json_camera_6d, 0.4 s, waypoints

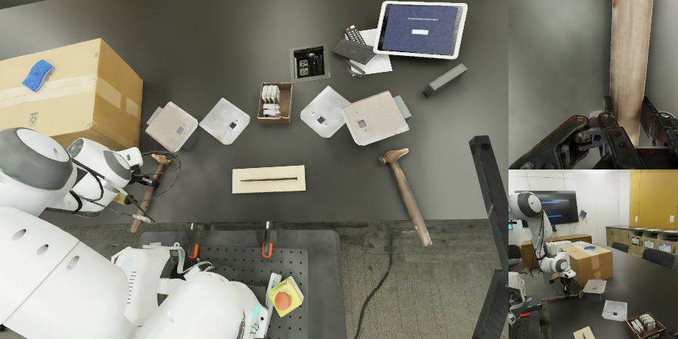R -386 53 1058, 29 31 91, -90 -25 37, 30. Camera 954, -20 -28 -94
{"arm": {"position": [-0.386, 0.053, 1.058], "rotation": [-0.337, 0.919, -0.205, -0.897, -0.247, 0.367], "gripper": 0.030}}

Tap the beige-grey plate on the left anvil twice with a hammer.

{"arm": {"position": [-0.396, 0.033, 1.009], "rotation": [-0.337, 0.919, -0.205, -0.897, -0.247, 0.367], "gripper": 0.000}}
